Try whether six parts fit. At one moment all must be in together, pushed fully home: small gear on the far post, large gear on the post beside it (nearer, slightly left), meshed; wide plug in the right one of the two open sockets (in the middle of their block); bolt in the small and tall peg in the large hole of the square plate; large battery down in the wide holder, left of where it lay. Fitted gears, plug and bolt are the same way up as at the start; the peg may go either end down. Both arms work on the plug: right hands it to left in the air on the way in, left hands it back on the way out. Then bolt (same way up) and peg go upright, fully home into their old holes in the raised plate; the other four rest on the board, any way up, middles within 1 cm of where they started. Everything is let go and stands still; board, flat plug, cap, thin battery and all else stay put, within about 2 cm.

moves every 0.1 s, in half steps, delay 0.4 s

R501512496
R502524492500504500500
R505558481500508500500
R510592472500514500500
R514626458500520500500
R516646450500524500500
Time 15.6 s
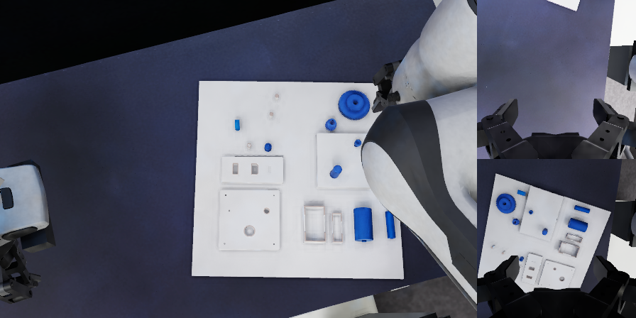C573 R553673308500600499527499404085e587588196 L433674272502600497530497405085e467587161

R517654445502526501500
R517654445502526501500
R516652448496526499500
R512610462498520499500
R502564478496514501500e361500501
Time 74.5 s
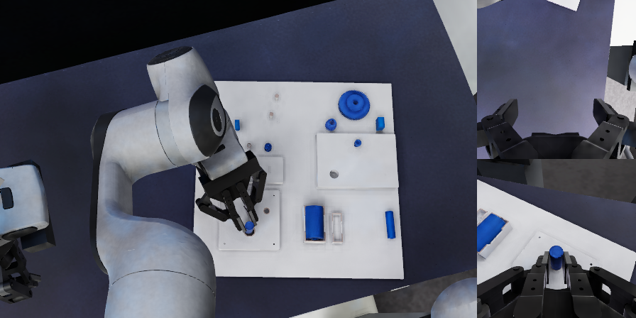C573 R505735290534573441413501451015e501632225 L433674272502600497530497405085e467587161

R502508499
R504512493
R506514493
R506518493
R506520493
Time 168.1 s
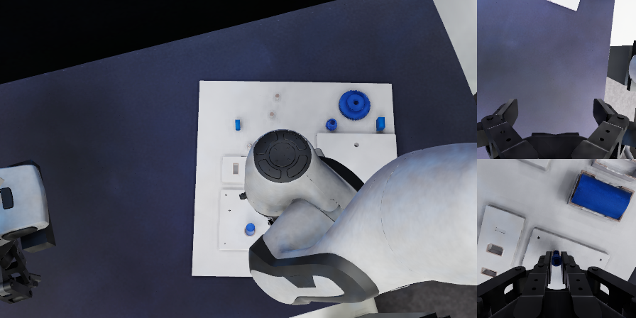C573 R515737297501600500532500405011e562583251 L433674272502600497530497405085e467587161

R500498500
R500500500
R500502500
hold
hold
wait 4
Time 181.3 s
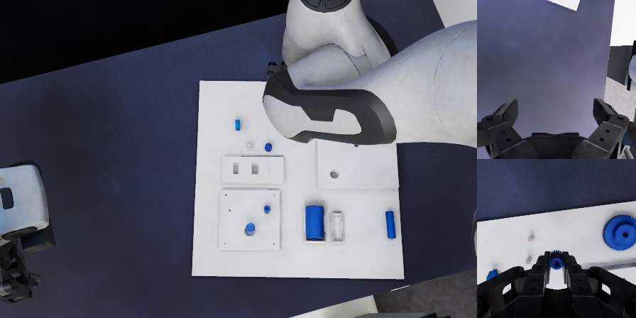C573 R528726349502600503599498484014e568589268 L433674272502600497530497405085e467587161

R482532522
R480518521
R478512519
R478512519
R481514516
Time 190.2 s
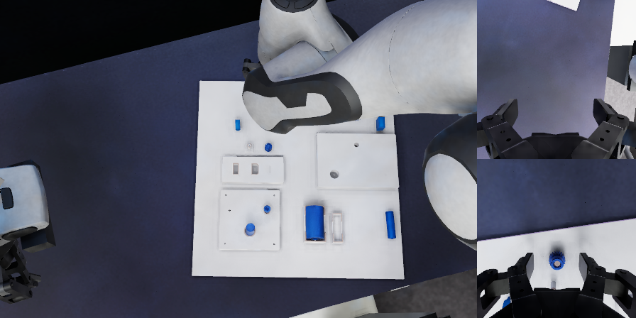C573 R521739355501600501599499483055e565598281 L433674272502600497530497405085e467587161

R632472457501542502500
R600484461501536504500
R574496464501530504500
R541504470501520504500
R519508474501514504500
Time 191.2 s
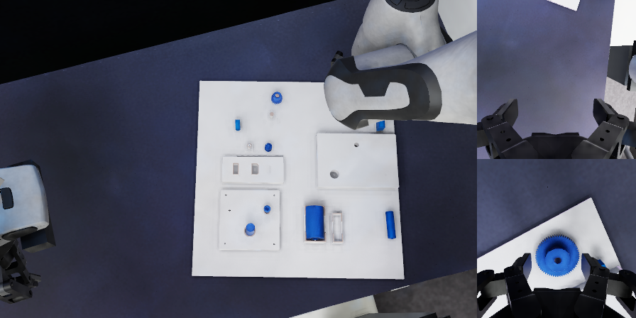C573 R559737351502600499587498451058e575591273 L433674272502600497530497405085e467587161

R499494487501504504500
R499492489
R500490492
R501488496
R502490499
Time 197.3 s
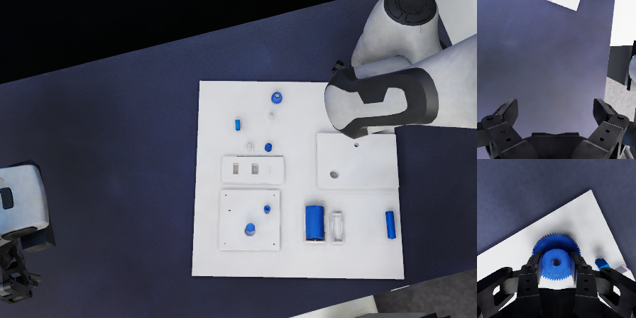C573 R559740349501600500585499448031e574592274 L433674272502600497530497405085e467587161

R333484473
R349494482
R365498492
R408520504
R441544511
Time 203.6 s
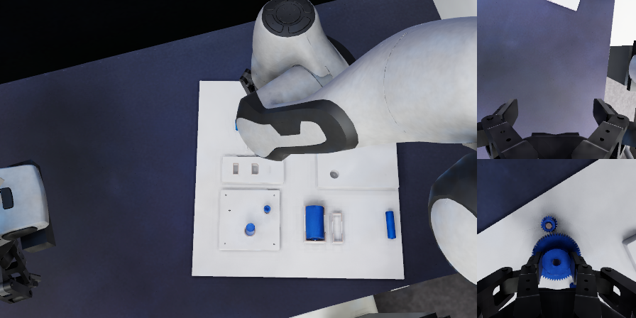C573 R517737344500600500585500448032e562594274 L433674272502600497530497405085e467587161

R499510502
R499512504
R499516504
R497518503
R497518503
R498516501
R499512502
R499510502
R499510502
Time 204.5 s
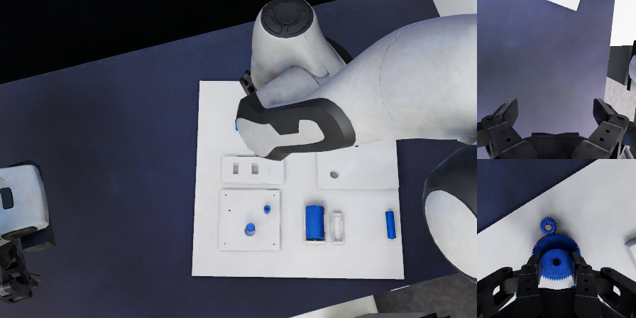C573 R518739344501600499585499448032e562595276 L433674272502600497530497405085e467587161

R499510502
R498508501
R499508502
R499508502
R499508502
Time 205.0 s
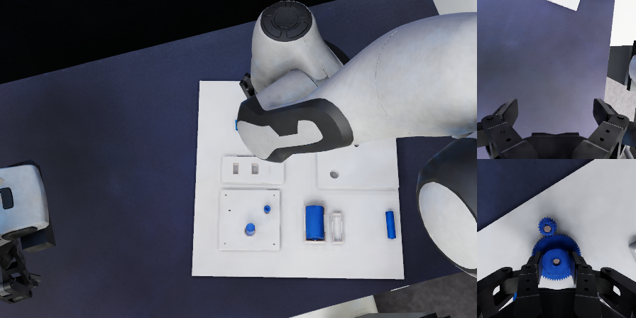C573 R518742344501600499585499448032e561596277 L433674272502600497530497405085e467587161

R499508502
R499508502
R499508502
R499508502
R500504500502500501527 L511498505499490502500
R501500498502500501527 L524498511498482501500
R501500498499500502527 L557494528495456505500
R501500498499500502519 L584492542492436506500
R501498496500500500507 L608490554490420508500
R502494499 L617492559486412506500
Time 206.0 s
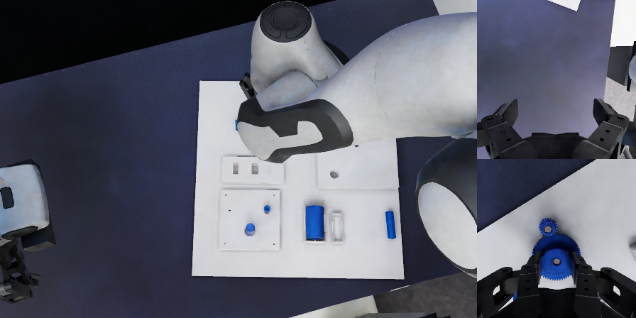C573 R517742344501600500585499448035e561596277 L434674272502600497532497405085e468587161

R502482499 L616492563484408504500
R502472501 L613494564482406504500
R513452499498496501500 L611494565482404504500
R526432497495494503500 L612492568483404502500
R573430491482480505500 L614492568483404502500
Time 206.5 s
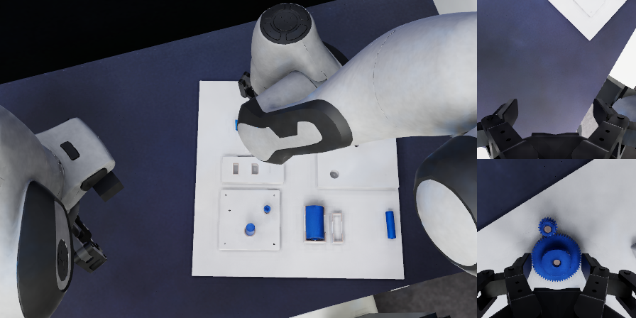C573 R517743344501600500585499448058e561596277 L451672278497600495570499428085e471586165

R616432486468468510500 L616490567483404502500
R647442484459462512486 L615514566482406497460
R659452485456460515486 L613538564483410493460
R652460483456458517487 L612570562482412489460
R638464482455458519500 L609594563485412486476
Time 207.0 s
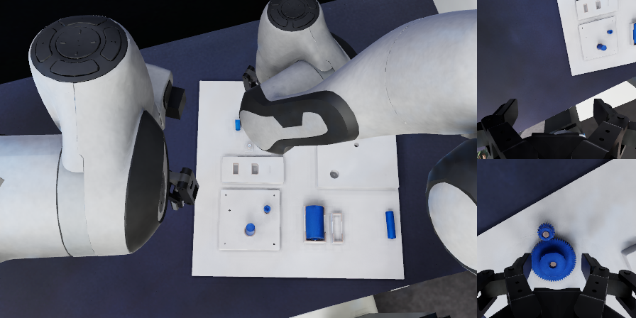C573 R522738345500600496588498453058e564595276 L472671289497599488598500483085e474582179

R617468482457460521500 L611608565486412484492
R601476486459462520500 L613612564486412482500
R577496492466468520500 L615610565486412482500
R562512494471472517500 L617608565487412480500
R536522495480480511500 L619608564487412480500
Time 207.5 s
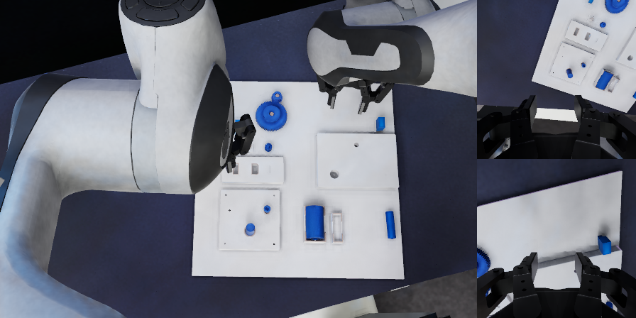C573 R555732344501595470597492478044e576594276 L493679299508598483592500540044e471581196

R516522496487488509500 L622608562487412480500
R501510496492492506500 L619604557486418482500
R495496495495492505500 L614600554488424484500
R495486496496492505500 L595586549489436487500
R495482496496494505500 L575574543492448492500
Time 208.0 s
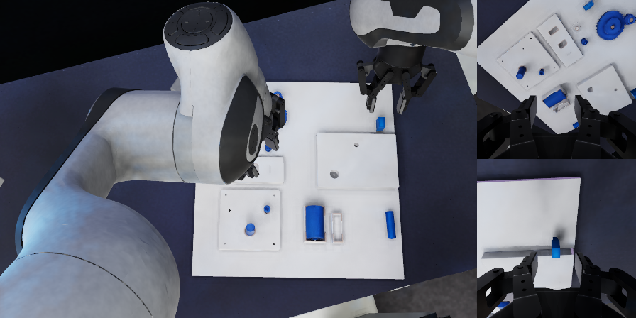C573 R570733343500589454600497494044e582598282 L512700310524596489555496584044e464583217

R495482495496494505500 L550554536493462494500
R496484493496494505500 L535536530495474496500
R496486493497496503500 L518520524498486499500
R495488495 L509510519500492500500
R497490495 L506506514
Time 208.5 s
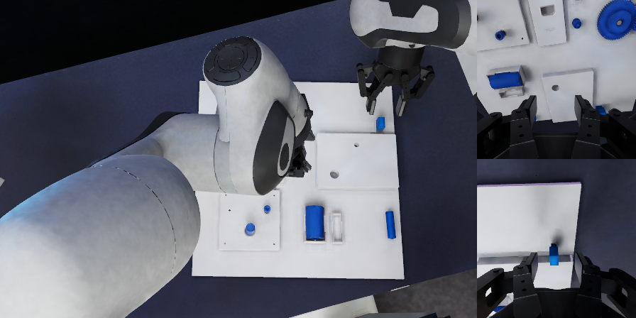C573 R571735343500588453600498495044e583600284 L530716317536593497513499599044e461590235

R499492496 L505506512
R501494496 L504508509
R503494497 L504508507
R501494496 L504508507
R499496498 L507506506
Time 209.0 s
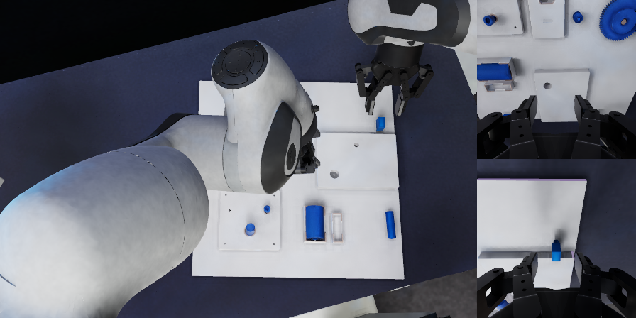C573 R570734343500587451600499498044e583600284 L533718319538593498504500600044e461593239

R497498497 L505506504
R497500495 L503504503
R497500495
R497500495
R499500496
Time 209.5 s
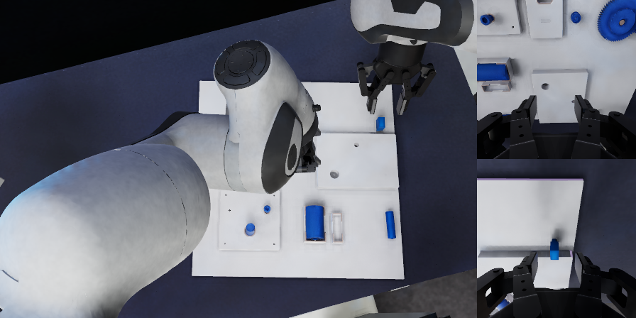C573 R571734343499587451600499497044e583600284 L534719320537593499503500600044e461593240

L498496499
L499496498
L499498498
L499498498
L499498498
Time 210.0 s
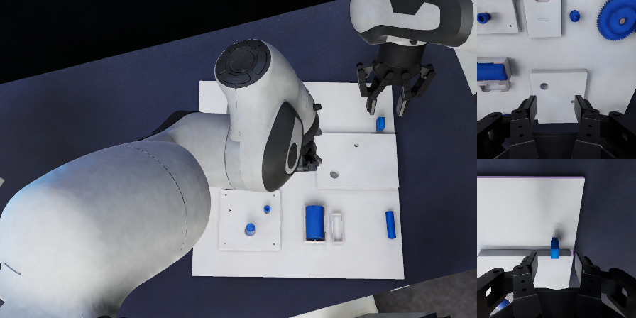C573 R570733342500587451600499498044e583599284 L534720320538593499503500600044e461594241

L499498498
L499498498
L499498498
L499498498
L499498498
L499498498
L499498498
R499512502 L499498498
R500522500 L499498498
R500538500 L499498498
R498550499 L499498498
R498552501 L499498498
R497552503 L499498498
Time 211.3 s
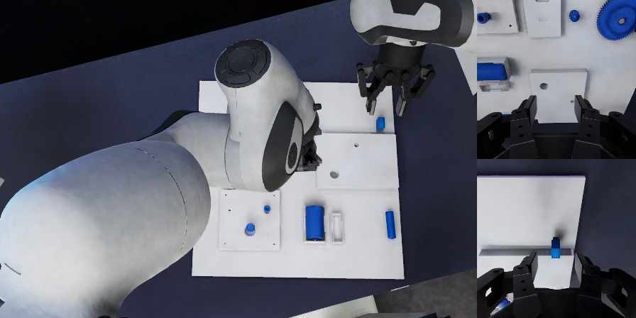C573 R570734342499587451600499497044e583599283 L534720320538593499503500600044e461594241

R498540506 L499498498
R500530508 L499498498
R499522510
R499518510 L499500498
R499518510 L499500496
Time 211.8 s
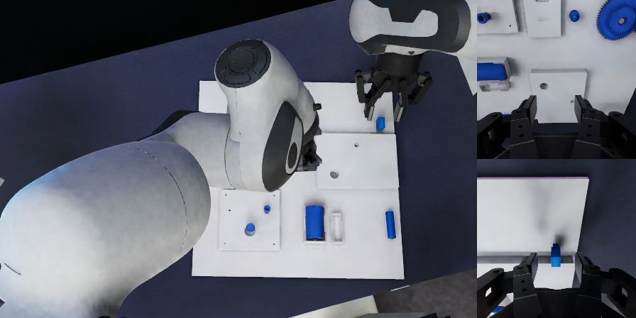C573 R570738341498588452600500496044e583600285 L534720320538593499503500600044e461594241

R499518510 L499500496
R499516510 L497500495
R501514511 L499500498
R501510511 L499500498
R504506507
R505500504
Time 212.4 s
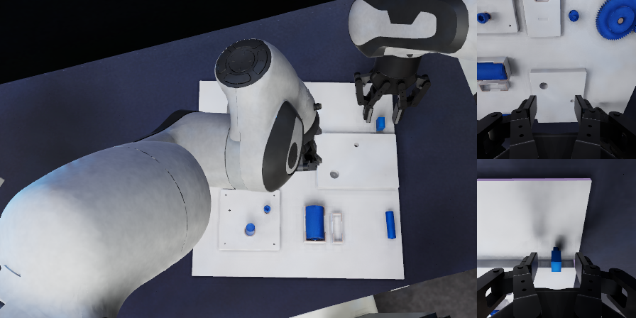C573 R570740341498588452600500496044e584602286 L534719320537593499504500600044e461594241

R504496499
R503494497
R501494496
R501494496
R501494496
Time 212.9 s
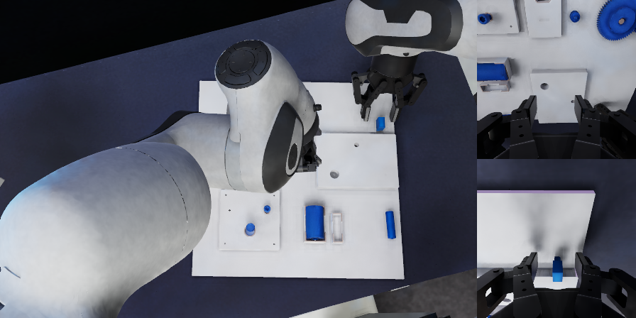C573 R570742343499587452600500497044e583604288 L534719320537593499504500600044e462594240

R501494496
R501494496
R501494498
R501494498
R501494498
R501494498
R501496498
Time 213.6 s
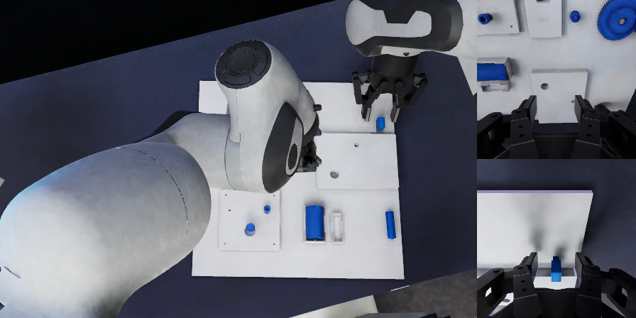C573 R570742342499587451600499497044e583604288 L534719320537593499504500600044e462594240

R499496498
R499496498
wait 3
R499502496
R499502496
R499500496
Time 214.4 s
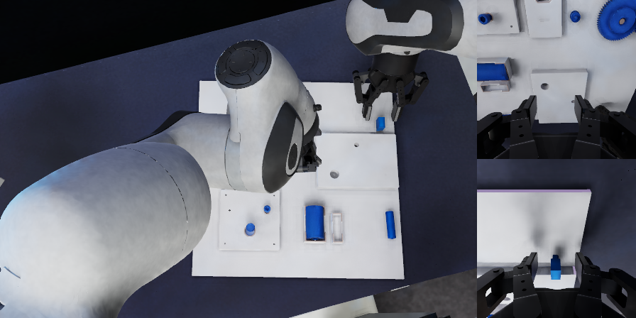C573 R570742343499587451600499497044e583603288 L534719320537593499504500600044e462594240

hold
R500498500501500502460
R500498500501500502460
R499498502501500502460
R499500502501500502472
R499502502501500502487
R499502502501500502489
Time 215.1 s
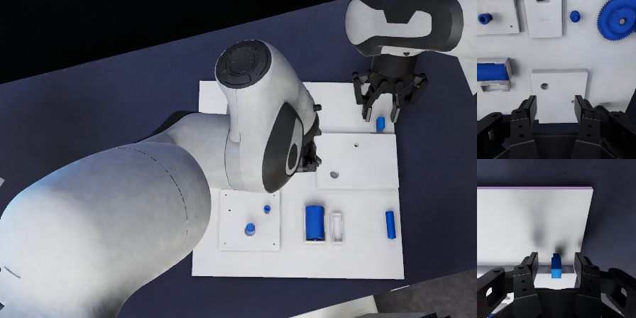C573 R570741342499587451600499497035e583603287 L534719320537593499504500600044e462594240

R499502502501500502489
R499502502499500502489
hold
hold
hold
hold
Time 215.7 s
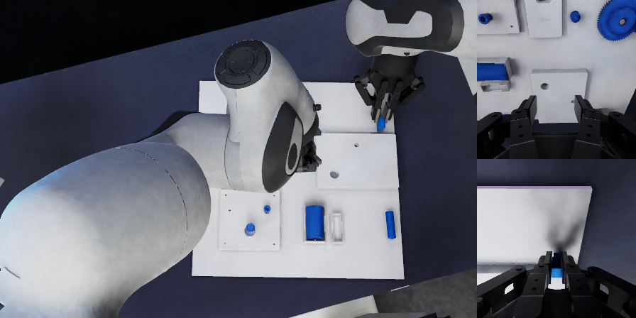C573 R570741342499587451600499497011e583603287 L534719320537593499503500600044e462594240

R498488501
R498476501
R495448496500506500490
R490424491500512500490
R479428478500540500490
R470442467498566499490
R465464455498586499490
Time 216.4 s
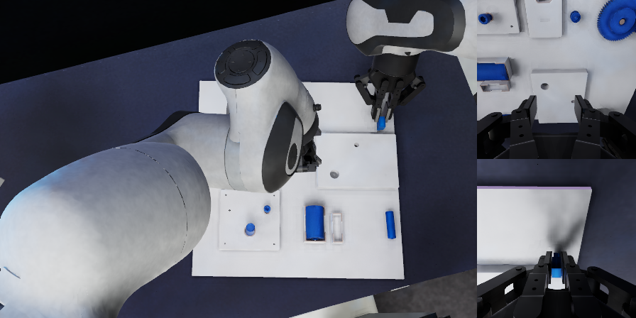C573 R570740342499588452600500498011e584602286 L534719320537593499503500600044e462594240

R464480451496594499490
R462490450499598498490
R460492450499598496490
R460490450499600496490
R458484449497598495490
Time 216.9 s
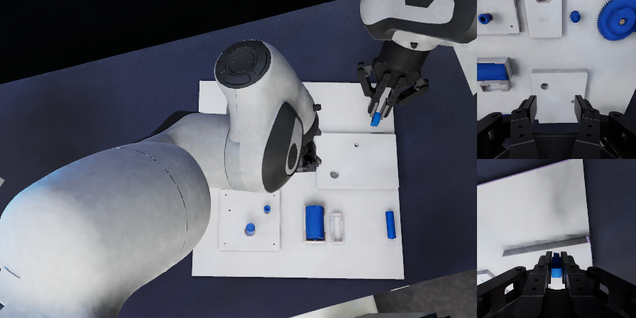C573 R565731340483587455594501467011e583596279 L534719320537593499503500600044e462594240

R459482452497598495490
R459480452497598495490
R461480454497598495490
R463480453497596495490
R460482450497570495490
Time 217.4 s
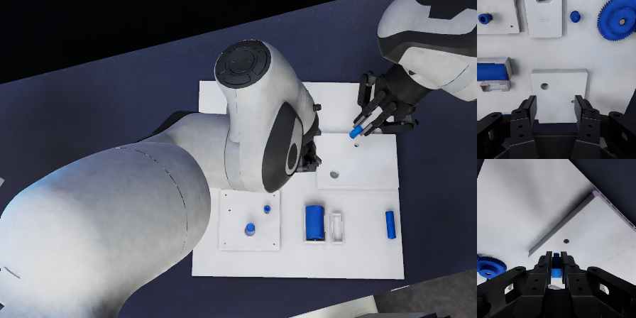C573 R556731331457587475551501414011e582589267 L534719320537593499503500600044e462594240

R455482446499544496490
R456482457499522498490
R460484471500512500490
R472486488500508500490
R482488499500508500490
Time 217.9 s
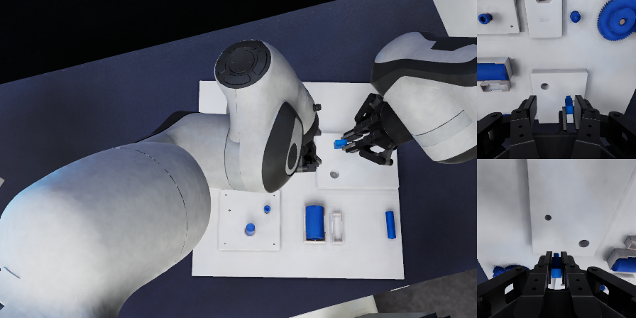C573 R550730323451587499502500400011e577583255 L534719320537593499503500600044e462594240

R486490505500506500490
R486490505499506502490
R484490504
R484490504
R486490505
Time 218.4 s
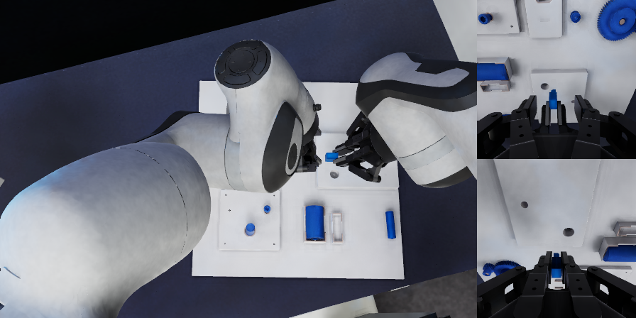C573 R547729319452588501499500400011e574582250 L534719320537593499503500600044e462594240

R491492504
R495494505
R499496504
hold
hold
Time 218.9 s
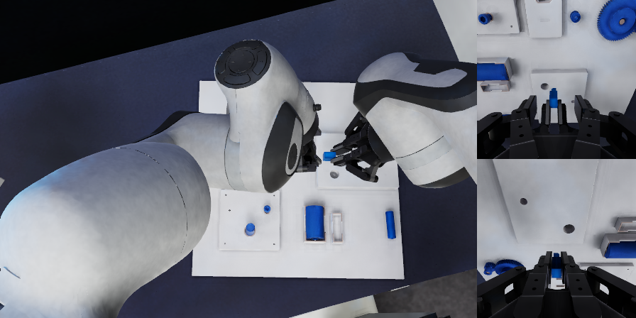C573 R545729319452588501497500400011e573582249 L534719320537593499503500600044e462594240

hold
hold
hold
hold
L504510499
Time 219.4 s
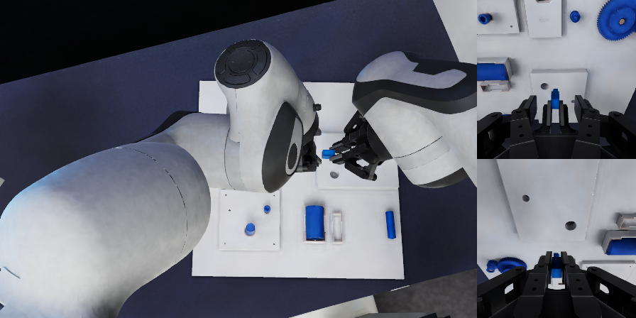C573 R545728319452588502496500400011e573581248 L534719320537593499504500600044e462594240

L509518498
L515532498499500502500
L523546498
L523550498
L522552502
L518544509
L513534514
L508526515503496503500
L508522517503496503500
L508520517503496503500
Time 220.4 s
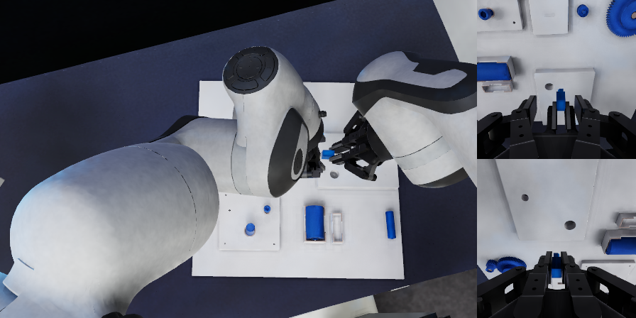C573 R545728319452587502496500400011e573581248 L536723318537593497505501600044e463595242

L508520515503496503500
L507520512
L506516508
L503510505
L499504504
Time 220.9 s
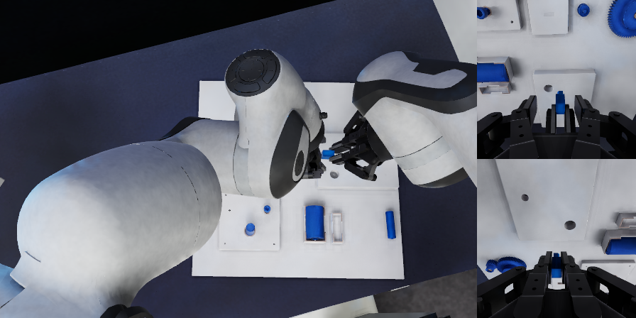C573 R545728319452587502496500400011e573581248 L537724319536593498504501600044e463596244

L498498501
L498494501
L499494498
L499494498
L497496495
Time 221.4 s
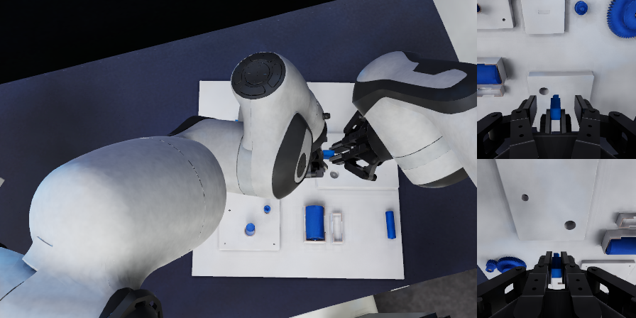C573 R545728319452587502496500400011e573581248 L538727320536593498503501600044e464598246

L497496495
L497496495
L497496495
L497496495
L497496495
L497496495
L497496495
L497496495
L497498495
L498500493
L498500493
L497500495
hold
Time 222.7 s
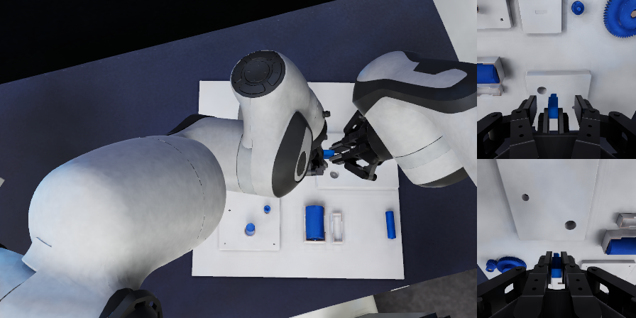C573 R545728319452587502496500400011e573581248 L538726320536593499503500600044e464598246

hold
hold
hold
L500500500500500500460
L500500500500500500460
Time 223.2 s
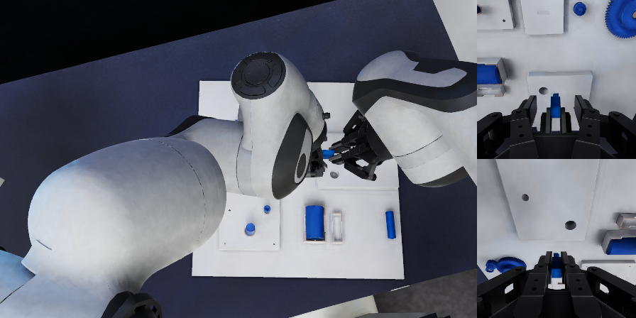C573 R545728319451587502496500400011e573581249 L537726320536593499503500600044e464597245

L500500500500500500460
L500500500500500500473
L500500500500500500488
L500500500500500500490
L500500500500500500490
L500500500500500500490
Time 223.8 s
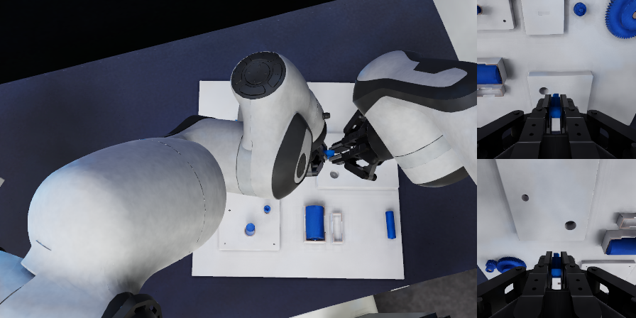C573 R545728319451587501496500400011e573581249 L537726320536593499503500600011e464597245

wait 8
R502500501501500498533
R502500501501500498533
R502500501501500498533
R501500498500500500523
R499500498500500500511
hold
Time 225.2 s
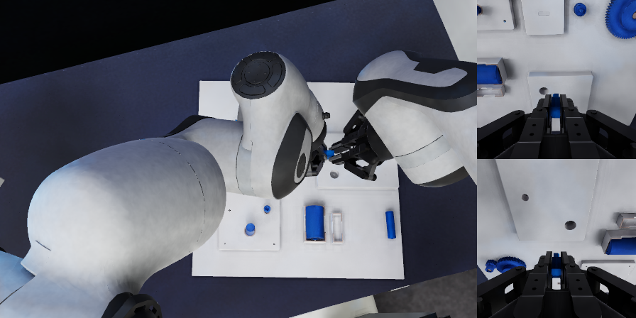C573 R545728319451587501496500400016e573581249 L537726320536593499503500600011e464597245

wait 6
R503492497 L489500501
R507484496 L477500502
R516470496 L454502502500514500490
R522456496 L433502502500528500490
R522452496 L429502503501554498490
R519450497 L436502505501574498490
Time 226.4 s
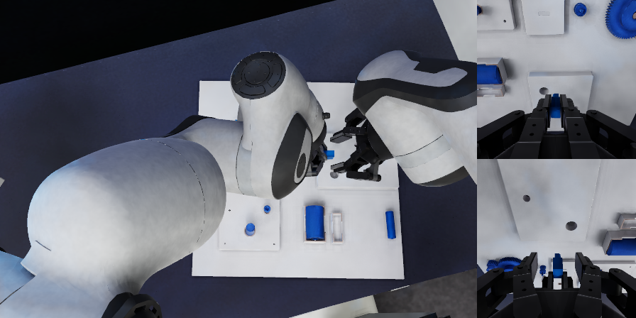C573 R545728320452588502496500400044e573581248 L537726319536593499503500600011e463597245

R514460494 L448500507501588496490
R509472488 L461500514501594496490
R506480485 L469504521500596494490
R506484485 L473512524498596493490
R506484487 L474520526498596491490
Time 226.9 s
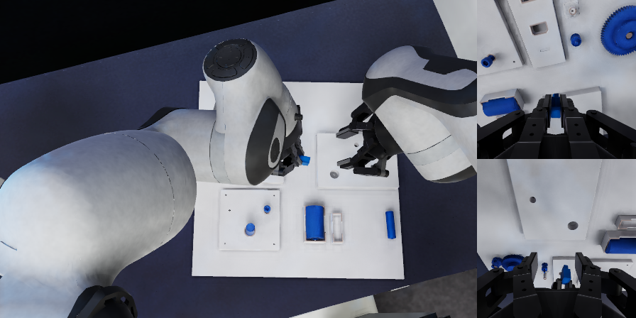C573 R547724321452588502497500400044e573581245 L525727318533594488530502595011e459597245

R506484487 L472526528498596491490
R505484489 L469528529496596491490
R504488493 L467526528496594493490
R503492497 L472528528496588493490
L478532527498584493490
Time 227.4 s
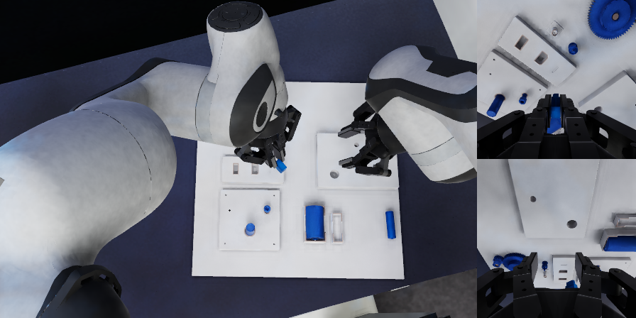C573 R548723320452587501497500400044e573580243 L516725316519594471580503560011e457599248

L491546525497558495490
R498504501 L500560523499534496490
R498504501 L504562522499516496490
R498504501 L504560522499510496490
R498504501 L505546526501506496490
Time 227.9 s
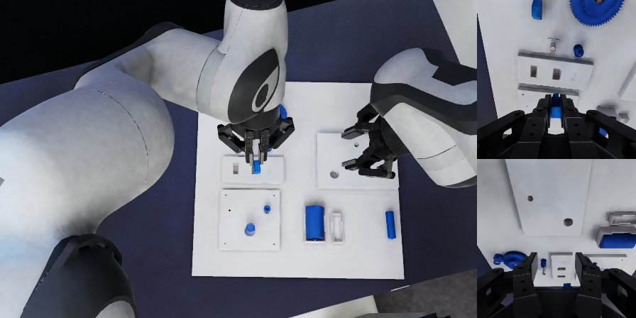C573 R548720319452588502496500400044e572580239 L508728317500593464600502505011e456604253

R498504501 L507534529502506494490
R498504501 L506526531504504495490
R498504501 L506522531504504495490
R498504501 L507522529503504497490
R498504501 L507522527503504497490
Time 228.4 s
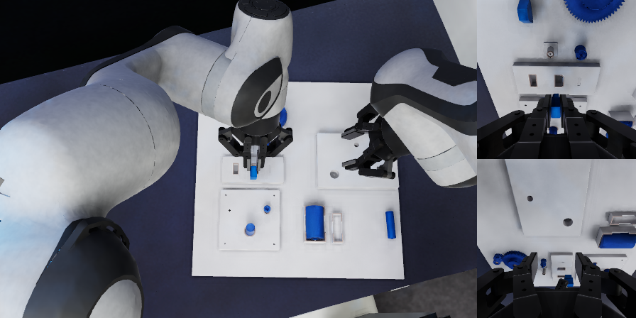C573 R548721319452588502496500400044e572580239 L508734316498592462600502500011e457607256

R498504501 L506522522
R498504501 L506518516
R498504501 L504512509
R498504501 L501504504
R498504501
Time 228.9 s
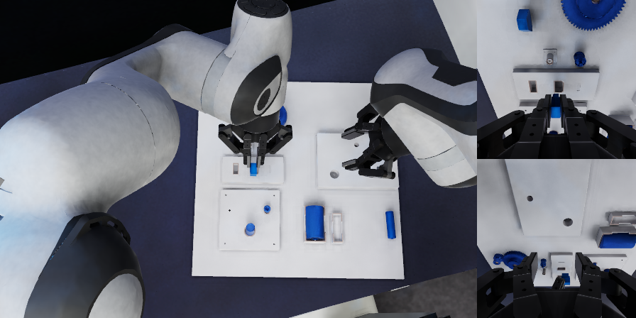C573 R548721319452588502496500400044e572580239 L508735318498593463600501499011e456609257

R499504504 L498492499
R499502504 L499492498
R500500506 L497492495
R500500506 L497492495
R500498506 L497492495
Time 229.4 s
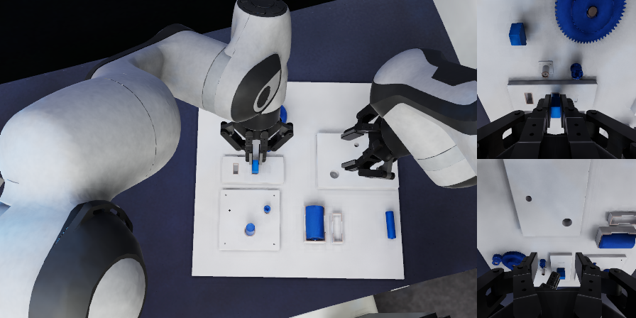C573 R548721319452588502496500400044e572580239 L509738320500593463600500498011e456612259

R501500504 L495492495
L495494495
L495494495
L496496493
L496498491
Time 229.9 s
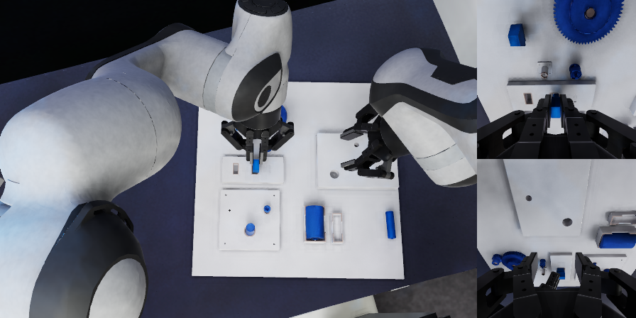C573 R548721319451587501496500400044e572580240 L509737321500593463600500498011e457612259

L496500491
L498500491
L497500495
hold
hold
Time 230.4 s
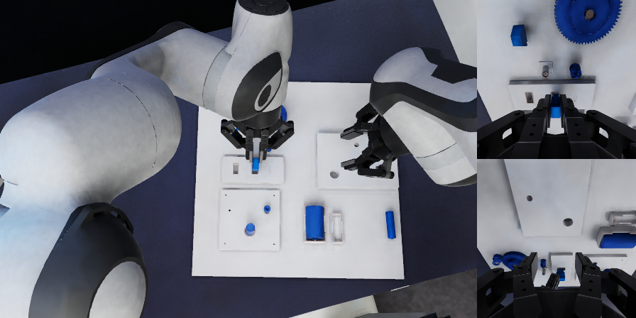C573 R548721319451587502496500400044e572580240 L509737321499593463600500498011e457611259

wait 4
L502502501
L504506501
L504508501
L504508501
L504508501
L504508501
L504508501
L506508502
L506508502
L506506502
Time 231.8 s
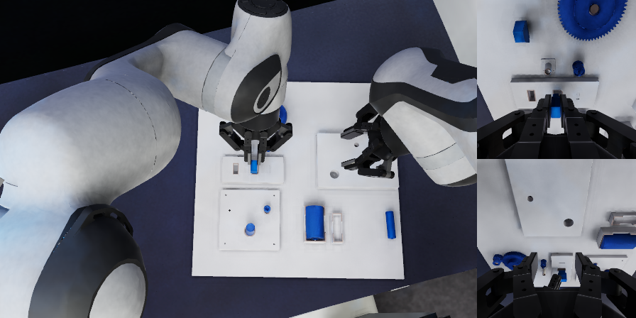C573 R548721319452588502496500400044e572580240 L508737320499593463600501498011e457611259

L506506502
L503506503
L503506503
L503504505
L503502505
L503502505
L503502505
L503502505
